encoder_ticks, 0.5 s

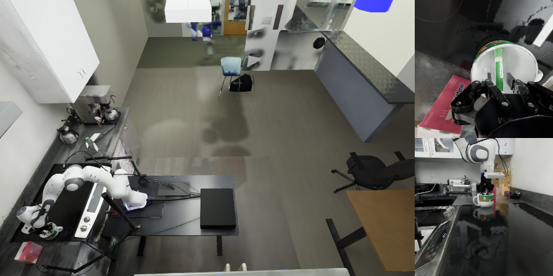R joints 7 38 19 -99 -4 136 -90, 600 296 69, -6 14 -99, -91 -41 0, 41. Camera -718 854 1877, -1 -66 -75, -100 1 0
2130,2483,2261,917,2006,3594,1025,41

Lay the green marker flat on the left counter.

2130,2482,2261,915,2006,3594,1025,0
